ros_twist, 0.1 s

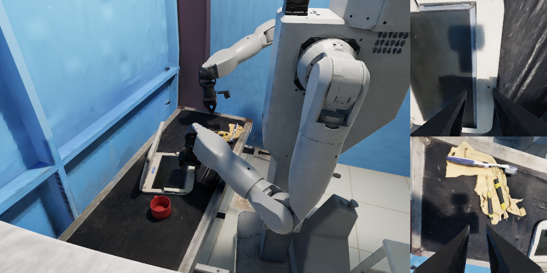R 372 -355 134, -14 -1 -99, -5 100 0, 28. L 428 2 29, 13 -9 -99, -99 -7 -13, 44. Camera 234 882 824, 11 -82 -56, -99 -14 0

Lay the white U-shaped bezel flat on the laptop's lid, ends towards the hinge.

right_twist: {linear: {x: 0.000, y: 0.000, z: 0.000}, angular: {x: 0.00, y: 0.00, z: 0.00}}
right_gripper: {position: 0.029}
left_twist: {linear: {x: 0.001, y: 0.020, z: 0.016}, angular: {x: -0.05, y: 0.00, z: -0.02}}
left_gripper: {position: 0.046}
